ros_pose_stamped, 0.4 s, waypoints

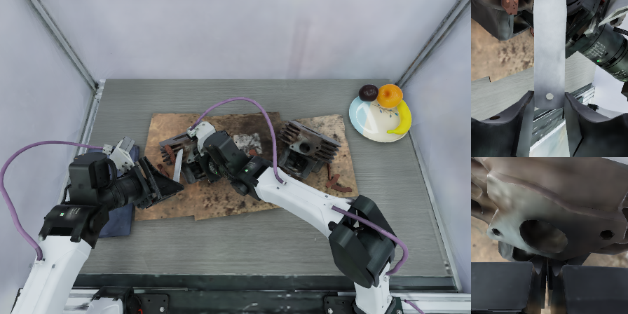R 366 123 107, 48 62 -63, 72 -69 -13, 0. L 266 178 207, 56 -62 -55, 8 -62 78, 32. Camera 38 21 842, 44 1 -90, 1 -100 -1
right_pose: {position: {x: 0.3660, y: 0.1226, z: 0.1073}, orientation: {x: -0.840, y: -0.329, z: -0.371, w: 0.222}}
right_gripper: {position: 0.0000}
left_pose: {position: {x: 0.2661, y: 0.1780, z: 0.2067}, orientation: {x: 0.865, y: 0.163, z: 0.248, w: 0.404}}
left_gripper: {position: 0.0319}

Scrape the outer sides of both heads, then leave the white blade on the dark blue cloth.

right_pose: {position: {x: 0.3699, y: 0.1253, z: 0.0989}, orientation: {x: -0.833, y: -0.332, z: -0.382, w: 0.223}}
left_pose: {position: {x: 0.2637, y: 0.1774, z: 0.2031}, orientation: {x: 0.869, y: 0.161, z: 0.240, w: 0.403}}
left_gripper: {position: 0.0000}
